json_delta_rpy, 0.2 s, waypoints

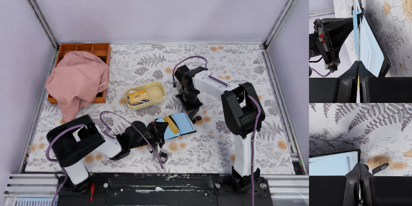R 296 -132 28, -3 4 -100, 41 -91 -4, 0. L 234 -24 63, 35 -86 -38, -16 34 -93, 1. Camera -173 8 964, 50 2 -87, 1 -100 -2

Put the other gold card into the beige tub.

{"right": {"position": {"x": 4.4, "y": -15.5, "z": -17.1}, "rotation": {"roll": -2.8, "pitch": -0.4, "yaw": 0.1}}, "left": {"position": {"x": 1.3, "y": 10.5, "z": -15.1}, "rotation": {"roll": 2.4, "pitch": 1.0, "yaw": 1.6}, "grip": 0.00}}
